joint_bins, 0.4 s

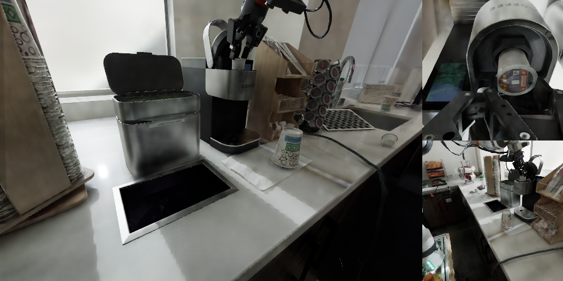R joints -1 12 8 -91 -5 125 8, 721 65 334, 39 -1 -92, 0 100 -1, 49. Camera 265 487 313, 74 -53 -42, -57 -82 3

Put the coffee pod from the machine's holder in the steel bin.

128 127 128 135 128 120 127 101
